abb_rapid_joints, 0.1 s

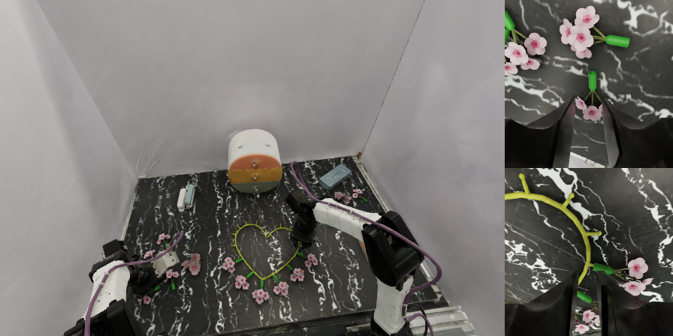R joints 27 110 77 -50 6 56, 315 -131 46, 16 -4 -99, -47 -88 -4, 22. L joints 29 77 44 -50 21 88, 215 392 58, 28 -25 -93, -86 -50 -12, 28. Camera -93 58 892, 69 -4 -72, -8 -100 -3
T_ROB_R: MoveAbsJ [26.8,109.8,76.6,-49.6,5.9,55.6], vmax, fine, tool0;
T_ROB_R: g_MoveTo 21.8;
T_ROB_L: MoveAbsJ [29.4,77.1,44.1,-49.8,20.9,88.1], vmax, fine, tool0;
T_ROB_L: g_MoveTo 28.4;

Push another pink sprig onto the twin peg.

T_ROB_R: MoveAbsJ [27.1,111.4,76.8,-48.8,5.8,55.9], vmax, fine, tool0;
T_ROB_R: g_MoveTo 21.7;
T_ROB_L: MoveAbsJ [29.8,80.2,43.8,-48.2,20.7,86.8], vmax, fine, tool0;
T_ROB_L: g_MoveTo 28.8;
